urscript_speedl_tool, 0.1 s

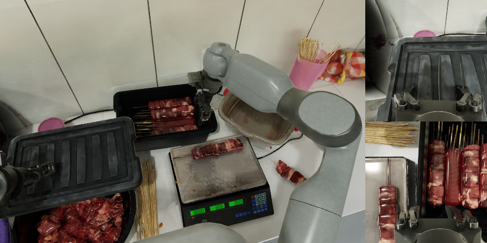R 63 792 580, -14 99 1, -23 -5 97, 57. L -446 732 340, -14 81 57, 97 0 23, 83. Camera 972, 0 81 58, 100 0 0

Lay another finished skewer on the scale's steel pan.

speedl(in_tool([0.118, 0.231, 0.046, 0.00, 0.00, 0.00]), a=5) # right
rq_move(93) # right
speedl(in_tool([0.000, 0.000, 0.000, 0.00, 0.00, 0.00]), a=5) # left
rq_move(67) # left
